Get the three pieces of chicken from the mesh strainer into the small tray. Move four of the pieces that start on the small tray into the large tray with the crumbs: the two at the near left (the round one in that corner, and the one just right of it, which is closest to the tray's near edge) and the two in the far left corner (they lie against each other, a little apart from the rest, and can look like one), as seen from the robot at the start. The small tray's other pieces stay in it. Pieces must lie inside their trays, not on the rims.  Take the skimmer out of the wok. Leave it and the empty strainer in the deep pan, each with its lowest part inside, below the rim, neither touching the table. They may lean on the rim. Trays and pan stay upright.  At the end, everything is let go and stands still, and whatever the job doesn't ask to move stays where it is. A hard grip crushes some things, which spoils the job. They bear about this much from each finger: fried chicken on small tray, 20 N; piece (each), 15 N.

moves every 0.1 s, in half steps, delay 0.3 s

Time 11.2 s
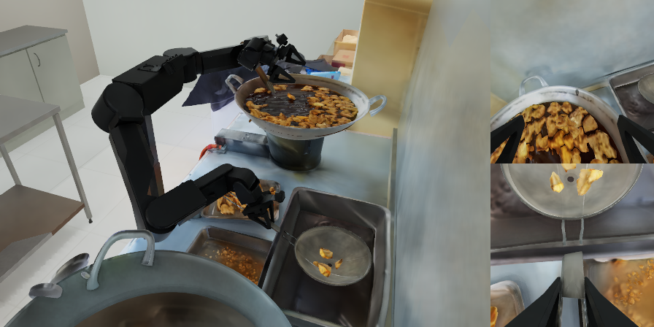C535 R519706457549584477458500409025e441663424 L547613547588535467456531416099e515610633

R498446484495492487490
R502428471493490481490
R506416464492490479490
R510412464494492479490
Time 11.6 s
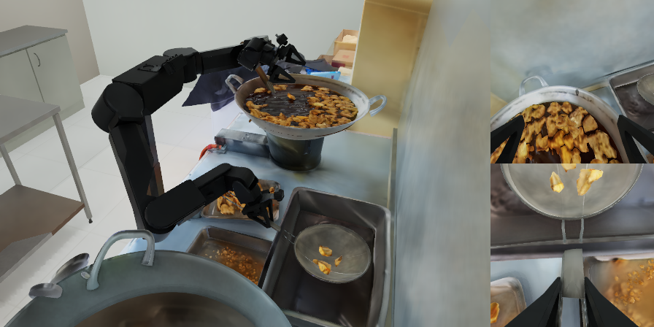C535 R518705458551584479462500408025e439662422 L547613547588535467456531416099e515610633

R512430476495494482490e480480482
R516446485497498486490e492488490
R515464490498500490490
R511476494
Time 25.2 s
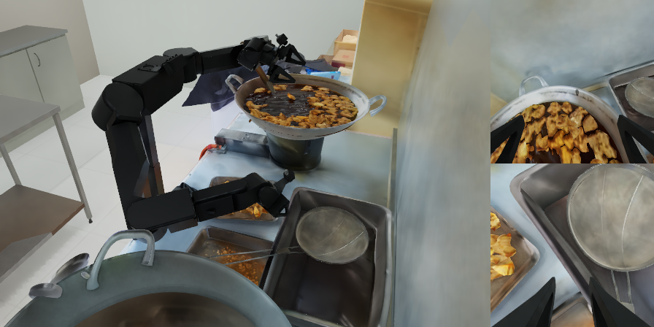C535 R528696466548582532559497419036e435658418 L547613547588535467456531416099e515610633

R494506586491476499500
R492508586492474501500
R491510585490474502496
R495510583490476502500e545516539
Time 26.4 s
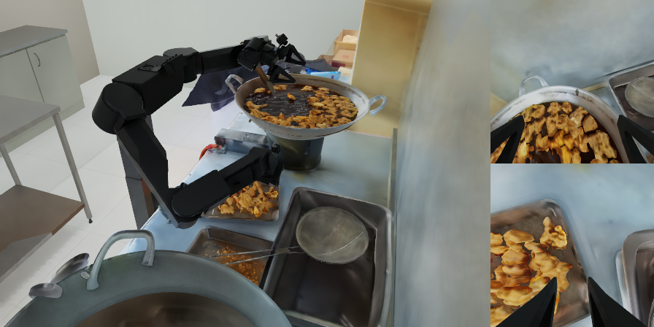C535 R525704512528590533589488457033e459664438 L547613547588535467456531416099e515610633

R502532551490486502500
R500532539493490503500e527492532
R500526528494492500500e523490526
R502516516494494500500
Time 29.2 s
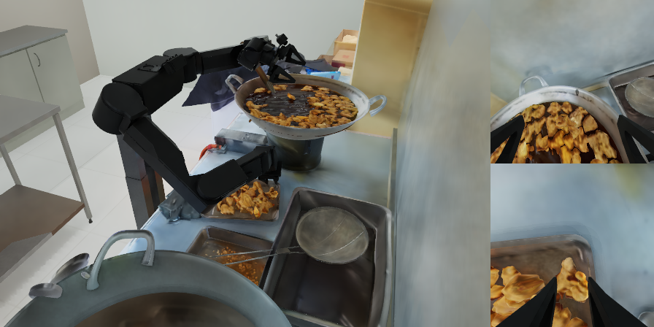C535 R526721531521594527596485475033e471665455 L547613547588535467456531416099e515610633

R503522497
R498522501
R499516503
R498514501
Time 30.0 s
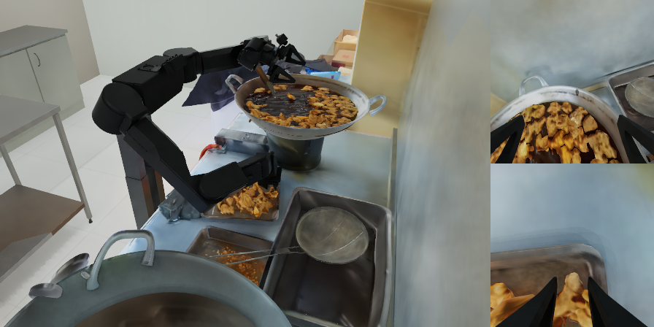C535 R526728533521594527596486476033e471667458 L547613547588535467456531416099e515610633

R499508498
R499508496
R499508496
R499508496
R499508496
R499506496
R499506496
R499506496
R498506494
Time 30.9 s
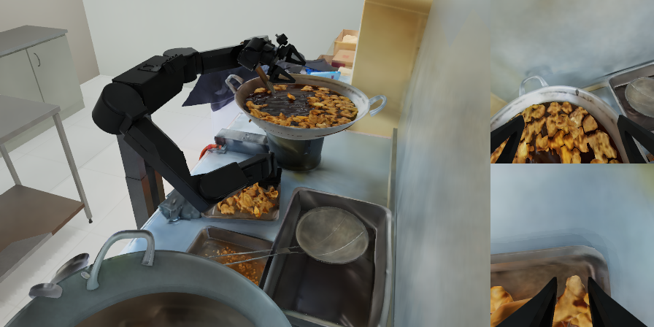C535 R526729533520594528596486477033e471668458 L547613547588535467456531416099e515610633

R499504496
R499504496
R499502496
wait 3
R500500500500500500482
R500500500500500500482
R500498500500500500490
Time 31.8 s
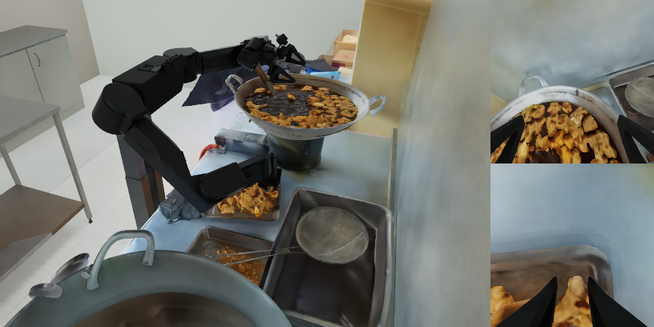C535 R525729533520594528596486477033e471668458 L547613547588535467456531416099e515610633

hold
hold
R503496501
R503496501499500498506
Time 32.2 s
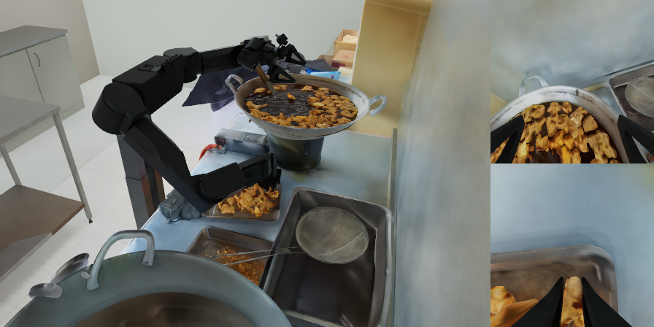C535 R525730533520594527596487476019e471668458 L547613547588535467456531416099e515610633

hold
R500496500
R501494502
R501480502
R501466502
R503450501
R507436502
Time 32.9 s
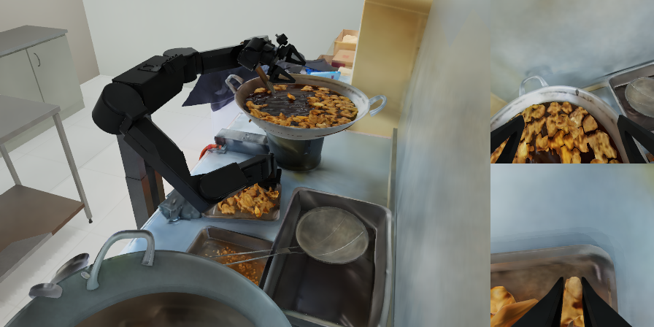C535 R525730533520594526596486476019e471668458 L547613547588535467456531416099e515610633

R514446497502498495500
R517462494502498495500
R522468490
R524470489500502494500
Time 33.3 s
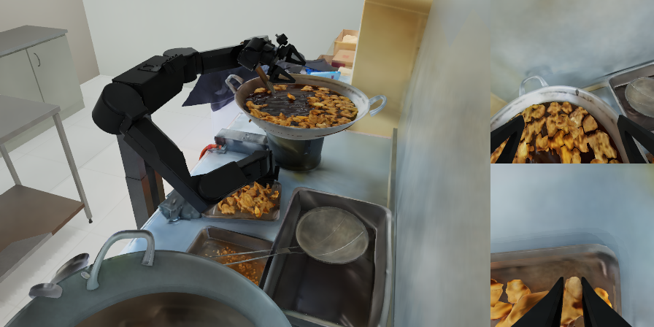C535 R522726534517595527597489477019e471668458 L547613547588535467456531416099e515610633

R524470489500502494500
R522470490500500494500
R520472490500500494500
R515480494
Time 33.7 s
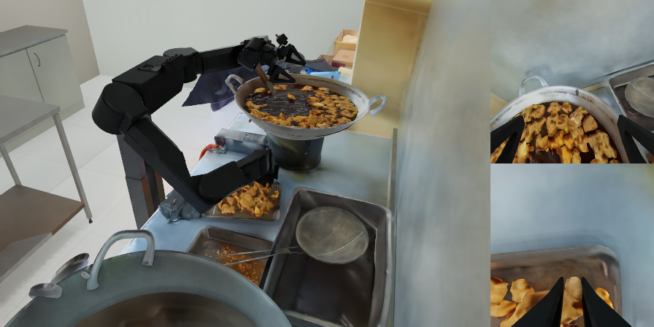C535 R522725534517595527597489477019e471667457 L547613547588535467456531416099e515610633

R504492500
hold
hold
R493478475501500497500
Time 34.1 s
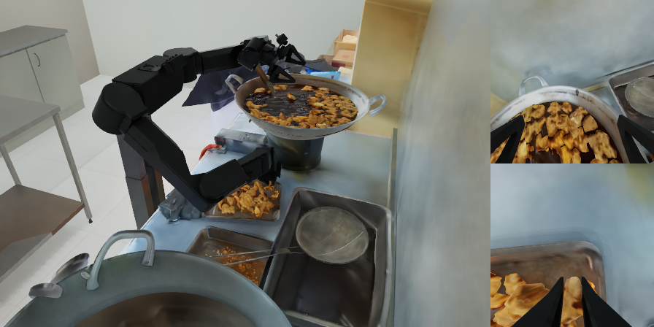C535 R525722533520594527596487476019e471666455 L547613547588535467456531416099e515610633

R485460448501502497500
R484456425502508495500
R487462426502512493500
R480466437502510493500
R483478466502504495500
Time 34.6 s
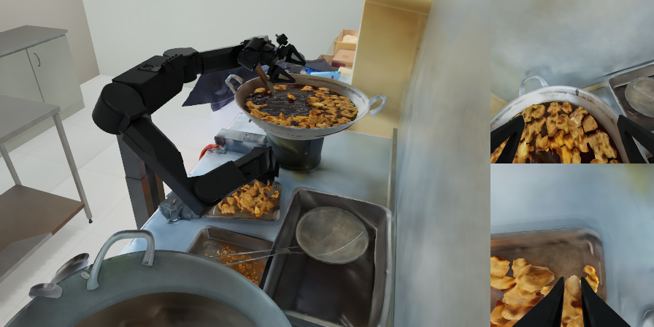C535 R523717524521594527596486474015e468664449 L547613547588535467456531416099e515610633

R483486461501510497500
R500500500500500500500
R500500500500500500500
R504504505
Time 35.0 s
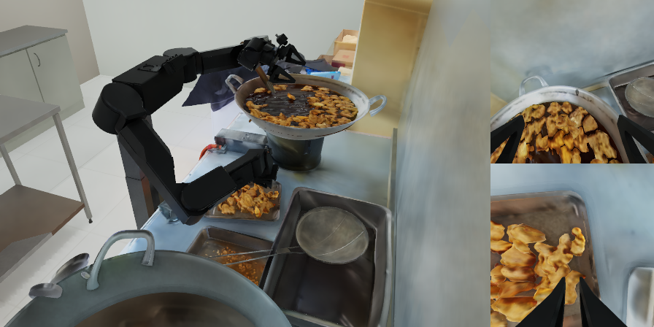C535 R521711513528593525593481468015e462662439 L547613547588535467456531416099e515610633

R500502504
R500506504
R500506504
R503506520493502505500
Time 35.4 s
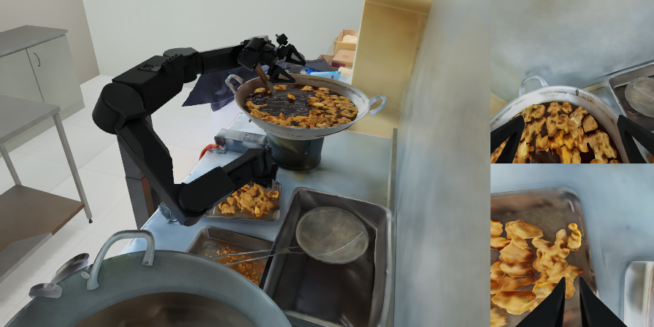C535 R521710513528593525593481467015e461662439 L547613547588535467456531416099e515610633

R505506537488504509500
R508516555491500510510
R509526546492500507510
R507534523492504507507e532488533
R506530515492504507500e528482524
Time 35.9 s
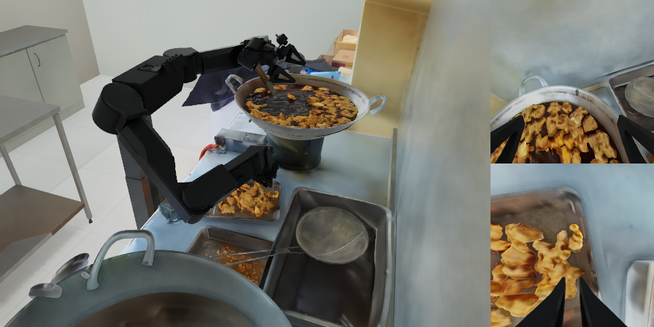C535 R522711519524595519593483467020e465662444 L547613547588535467456531416099e515610633

R506516511493500505500
R508510516
R505514513497500503500
R504518511e519486516
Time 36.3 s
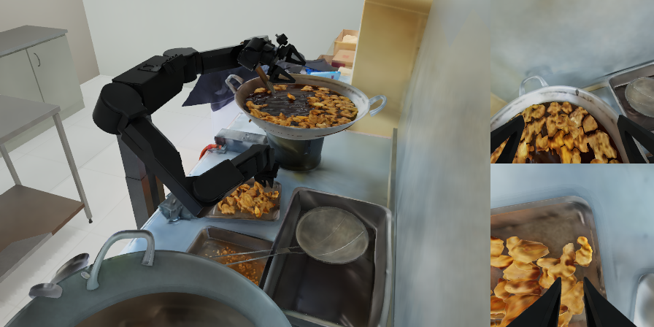C535 R522716521521597515593485466023e469661448 L547613547588535467456531416099e515610633

R504518516497500503500e520484518
R505514509494500502500
R506514511
R504510509
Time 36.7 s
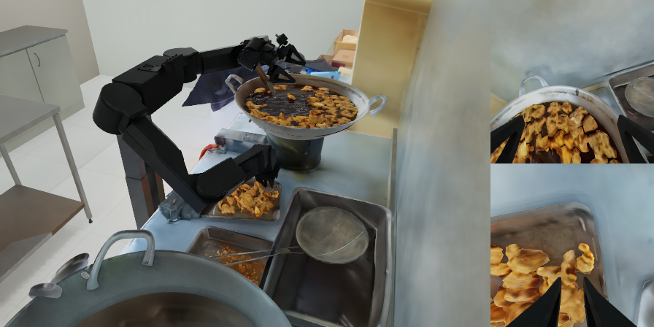C535 R522719523519597513593487466023e471660451 L547613547588535467456531416099e515610633

R501508508e511494511
R500506506e508494510
R501504504
R504500505
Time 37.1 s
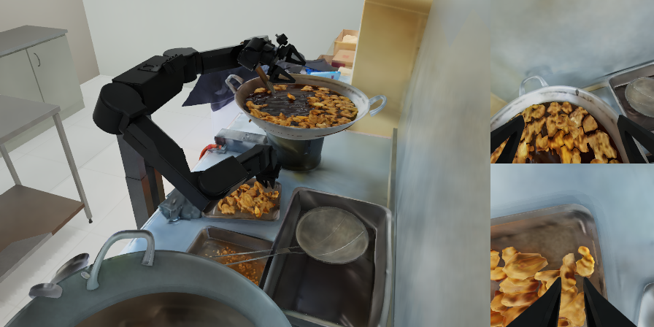C535 R523720524518597513593487465023e473659452 L547613547588535467456531416099e515610633

R504500505
R502500506
hold
hold
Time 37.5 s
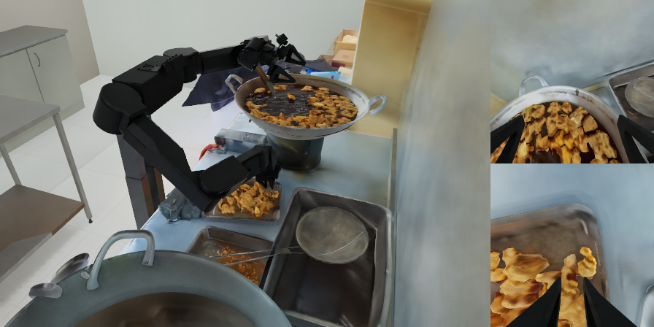C535 R523720524518598512593487465023e473659452 L547613547588535467456531416099e515610633

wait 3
R501508502492498501500
R501514504487496501500
R501520508489496500500
R501520504491498499500
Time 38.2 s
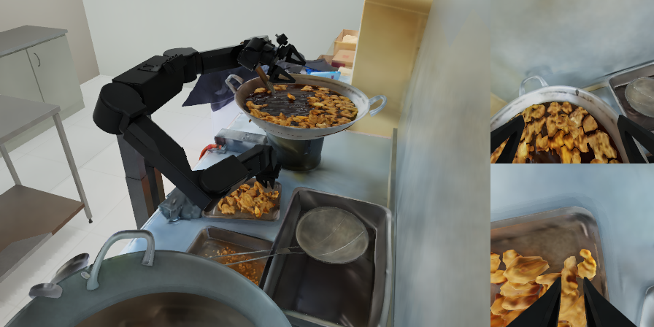C535 R523720524518598511593487466023e474659454 L547613547588535467456531416099e515610633

R499520498494500500500e511490513
R498520501494500502500e511488511
R499516498
R501516502
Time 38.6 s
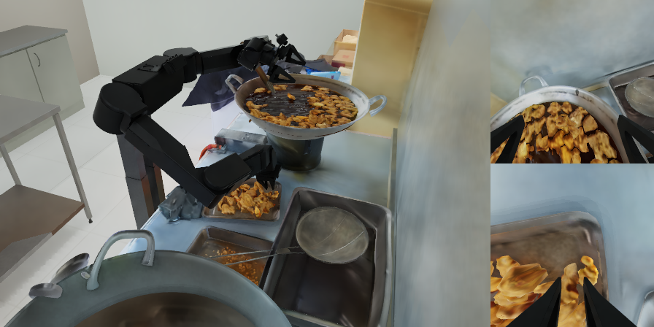C535 R523724526518598505593484468023e476658457 L547613547588535467456531416099e515610633

R497518499
R495514498
R494510500
R492510501
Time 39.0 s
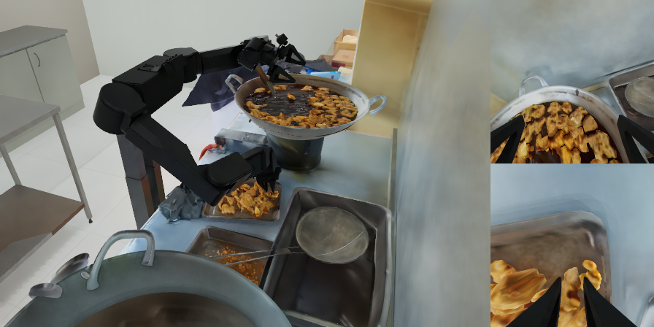C535 R524726525518598503594484468023e477657458 L547613547588535467456531416099e515610633

R492510501
R492510501e501498502
R492510501
R496506500
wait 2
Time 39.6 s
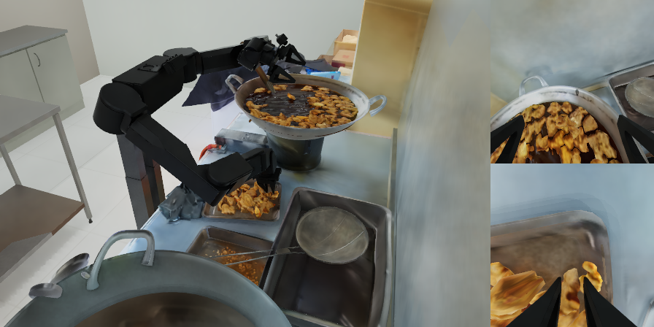C535 R523727526518598503594484469023e477657458 L547613547588535467456531416099e515610633

hold
hold
hold
hold
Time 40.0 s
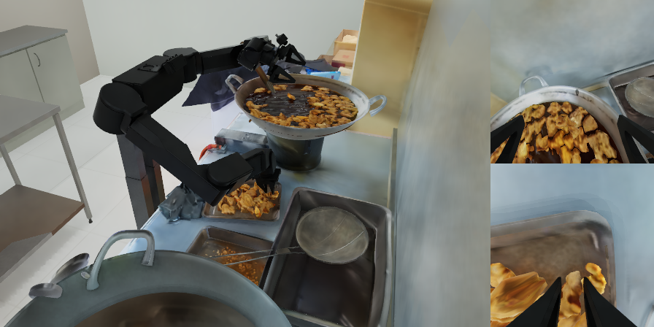C535 R523728526518598503594484469023e477657459 L547613547588535467456531416099e515610633

hold
R501502497499500503500
R501510497498500507500
R502512499497500510500
R502510499497500508500
R502506499498500505500
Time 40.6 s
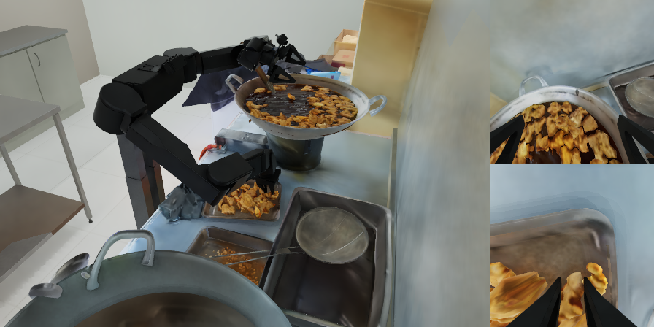C535 R523729525514599503594487469023e478657459 L547613547588535467456531416099e515610633

R502506499
R502504499499502503491e506488504
R500502500500500500491e505488502
R500502496497498499494
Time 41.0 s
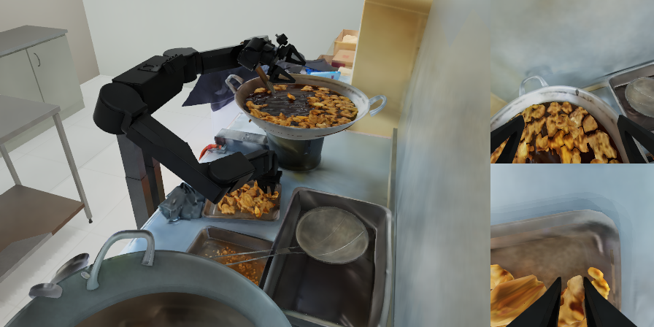C535 R523730526511599503595490469024e479656461 L547613547588535467456531416099e515610633

hold
hold
hold
hold
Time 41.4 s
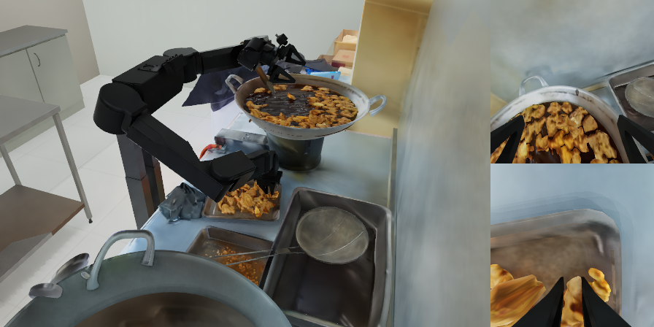C535 R523730525510599502595491469018e480655461 L547613547588535467456531416099e515610633

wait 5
R499498503
R498498501
R500482500
R500468500
R505448502
R506438500
R509452496e508464486
R507474497e505474492
R504490494
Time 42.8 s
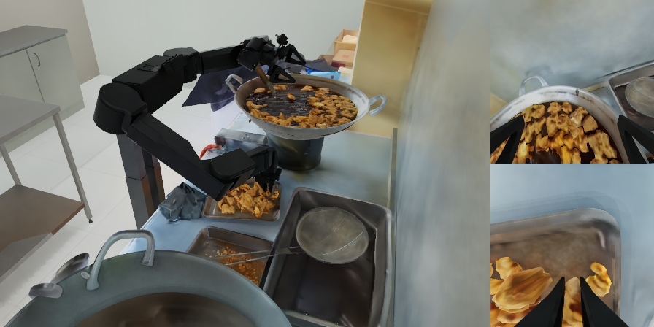C535 R522724526509600500595491470016e480653461 L547613547588535467456531416099e515610633

hold
R501496497
R501496497
R501496497
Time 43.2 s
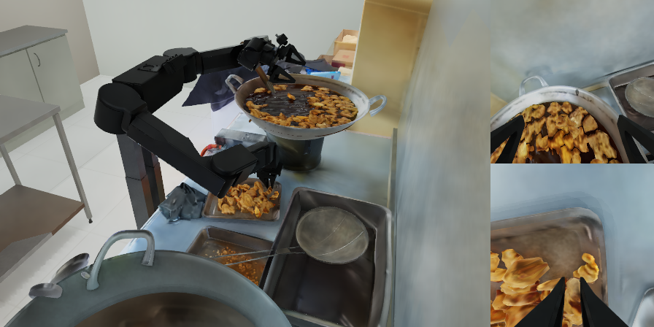C535 R523721525510599501595490469016e481649460 L547613547588535467456531416099e515610633

R502496499
R500500500
hold
hold
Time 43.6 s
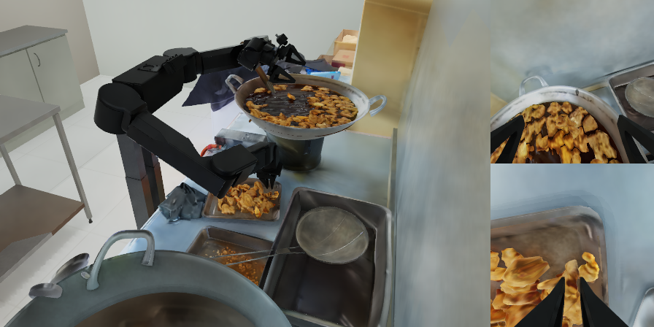C535 R523721525510599501595491469016e481649459 L547613547588535467456531416099e515610633

hold
R502508499498508501508
R501516502498514501508
R498528507498512501506
R492538512499508503500e503512518
R490540512500506504500e506510521
R485534512498504505500
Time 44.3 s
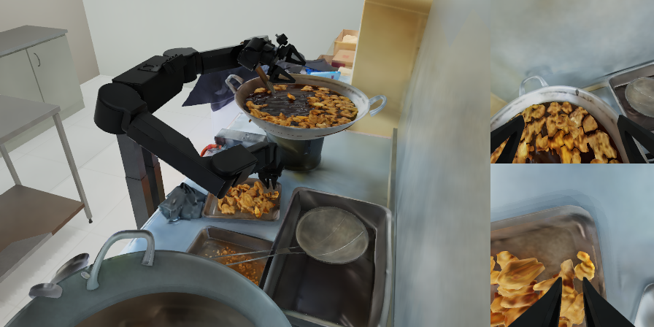C535 R525721524512599500592489463022e481649460 L547613547588535467456531416099e515610633

R492526514
R490526514
R489532515
R485532516
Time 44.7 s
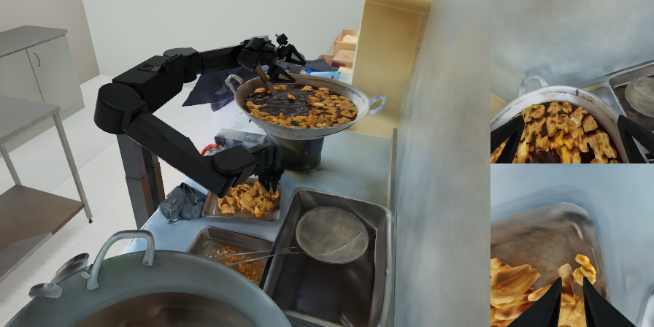C535 R525725524512599498590488459023e481649461 L547613547588535467456531416099e515610633

R484532515
R480534516e502510516
R480534516e505510518
R482526515
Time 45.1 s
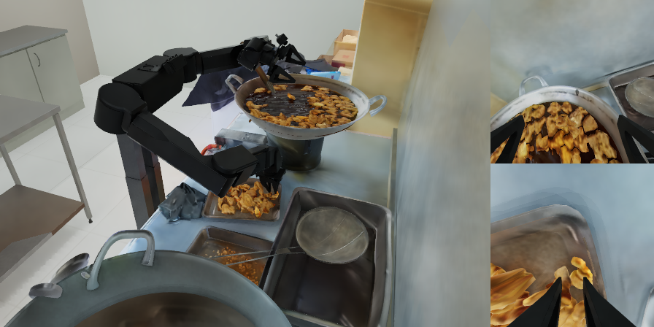C535 R526726523513599498590488458023e482650462 L547613547588535467456531416099e515610633

R486520509500500504491
R488520507500500504491
R489518506499500503493
R489518506
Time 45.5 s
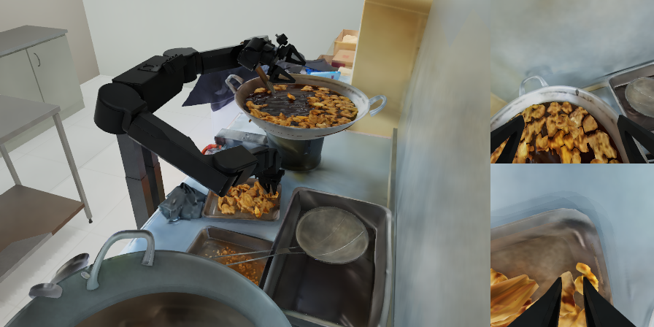C535 R525727525512599499590488458017e482650462 L547613547588535467456531416099e515610633

R489516506
R488516507
R489514504
R489514504
